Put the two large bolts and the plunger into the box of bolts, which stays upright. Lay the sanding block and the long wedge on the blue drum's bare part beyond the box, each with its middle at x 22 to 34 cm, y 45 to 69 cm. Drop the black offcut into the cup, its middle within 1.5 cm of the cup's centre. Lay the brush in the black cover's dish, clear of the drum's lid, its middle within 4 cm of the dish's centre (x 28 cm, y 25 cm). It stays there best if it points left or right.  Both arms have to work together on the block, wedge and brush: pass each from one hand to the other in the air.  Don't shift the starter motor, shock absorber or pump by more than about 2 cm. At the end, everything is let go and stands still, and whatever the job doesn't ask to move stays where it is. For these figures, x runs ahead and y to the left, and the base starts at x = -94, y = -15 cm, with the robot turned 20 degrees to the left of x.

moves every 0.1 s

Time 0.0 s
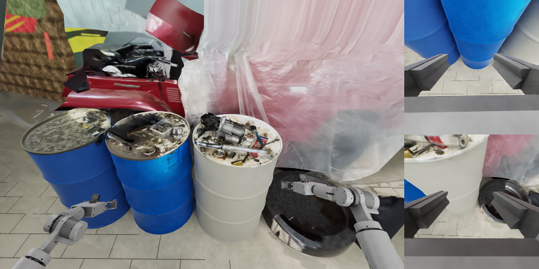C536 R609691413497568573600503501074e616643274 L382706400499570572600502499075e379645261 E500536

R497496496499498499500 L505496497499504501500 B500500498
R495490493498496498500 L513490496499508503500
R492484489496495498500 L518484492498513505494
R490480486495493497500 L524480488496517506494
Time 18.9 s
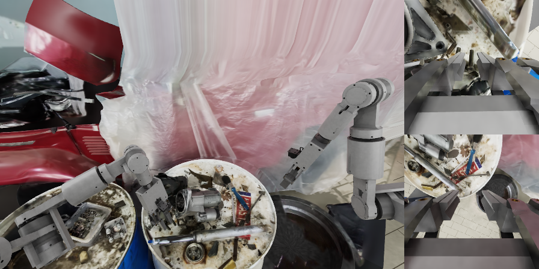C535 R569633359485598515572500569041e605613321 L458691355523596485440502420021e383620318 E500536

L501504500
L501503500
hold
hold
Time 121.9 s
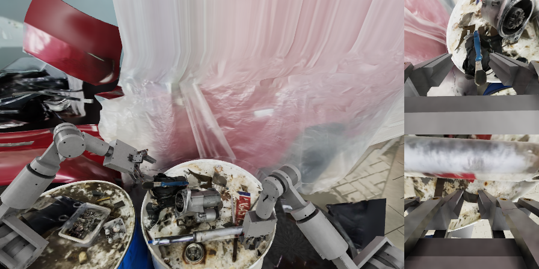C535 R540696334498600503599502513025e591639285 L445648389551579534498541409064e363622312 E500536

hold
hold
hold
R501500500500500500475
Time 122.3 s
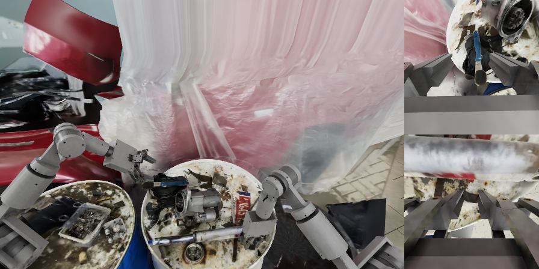C535 R540696334498600503599502513025e591639285 L445648389551579534498541409064e363622312 E500536

R501499500500500500475
R500500500500500500476
hold
hold
hold
hold
hold
R501500500
R500500500
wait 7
R500491500
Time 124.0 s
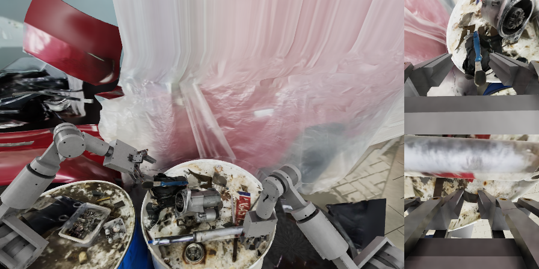C535 R541696334499600502599501513025e591639285 L445648389551579534498541409064e363622312 E500536

R500482500
R499479498500497500490
R497477498500494500490
R496483497500489500490
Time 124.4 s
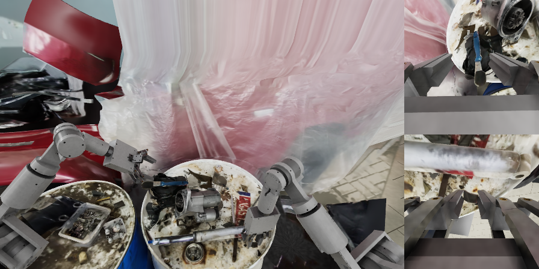C535 R541688333499600502598501519025e590637289 L445648389551579534498541409064e363622312 E500536

R495489496500485501490
R496490495499485501490
R496490495499485501490
R496491496500485502490
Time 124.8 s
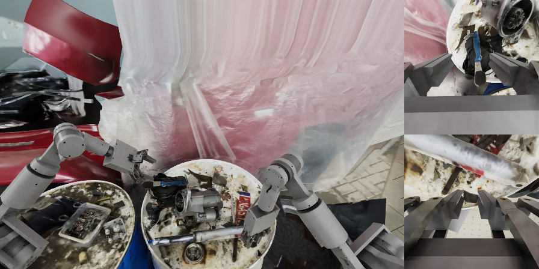C535 R539684331497600501592502539025e591636292 L445648389551579534498541409064e363622312 E500536

R496492496500486501490
R498494497499490501490
R498495498500493501490
R499497498500496500490
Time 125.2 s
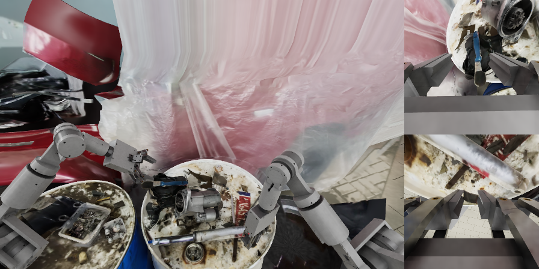C535 R538681330495600500584504554025e592635294 L445648389551579534498541409064e363622312 E500536

hold
hold
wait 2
R493501501500497500490e496499501
R473503500499488501490e485495506
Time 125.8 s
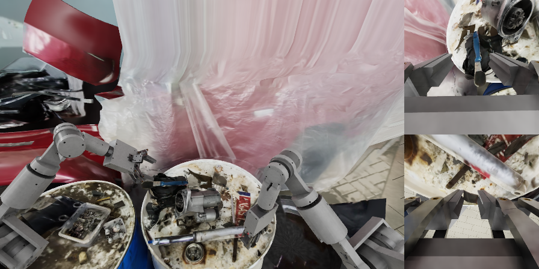C535 R537681330496600499583504556025e592634295 L445648389551579534498541409064e363622312 E500536

R450503499499477502490e471489511
R434504498500469503490e461483513
R426505496501465502490e455478514
R428505494502464500490e452473513
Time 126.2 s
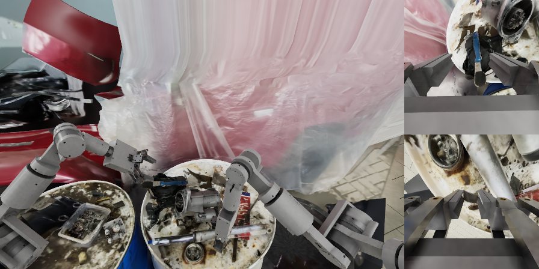C535 R507684329494600497543506590025e574626301 L445648389551579534498541409064e363622312 E500536

R436505494503466499490e455472510
R449504496503470499490e461474506
R463503498503477499490e470479503
R478502500503487499490e482487501
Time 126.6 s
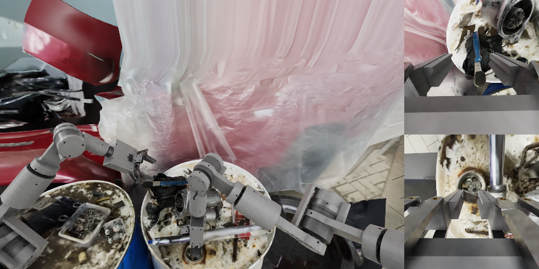C535 R488686328496600499504501600025e559617304 L445648389551579534498541409064e363622312 E500536

R492500500501496499490e493495500
hold
hold
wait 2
R499505500
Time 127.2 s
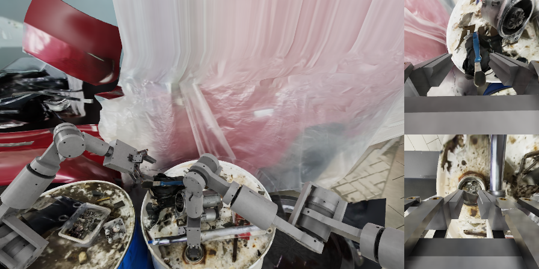C535 R487686328497600499502501600025e558615304 L445648389551579534498541409064e363622312 E500536

R497509499500499501490
R498509499
R500509500
R500506500
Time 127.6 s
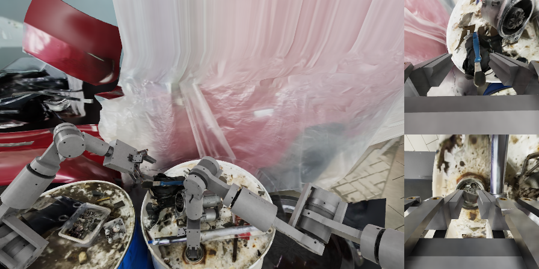C535 R486689328496600499502501600025e558616303 L445648389551579534498541409064e363622312 E500536

R500504500
R500504500
R500503500
hold
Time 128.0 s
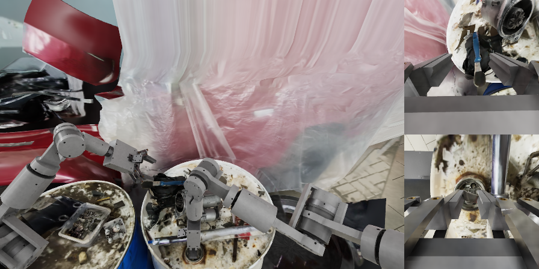C535 R486690328496600499502501600025e558616303 L445648389551579534498541409064e363622312 E500536

hold
R500500500501500500514
R500500500501500500513
R500501500500500500512
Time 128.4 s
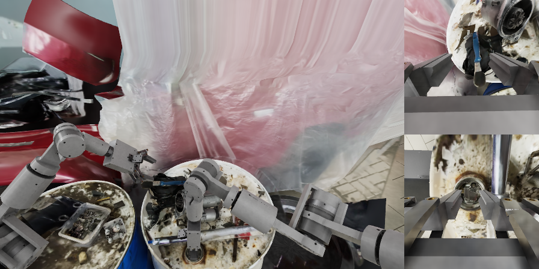C535 R486691328496600500501500600033e558617303 L445648389551579534498541409064e363622312 E500536

R501501500500501500506
hold
hold
hold
R499489500
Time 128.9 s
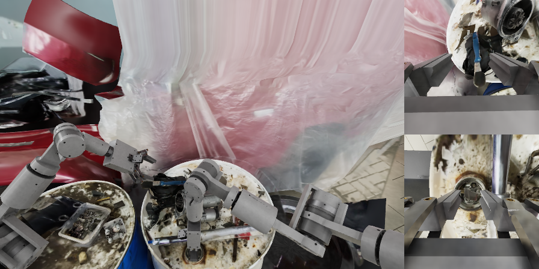C535 R486691328496600500502500600035e558617303 L445648389551579534498541409064e363622312 E500536

R499479501
R500469501500500500514
R500462500500500500514
R500462500500500500521
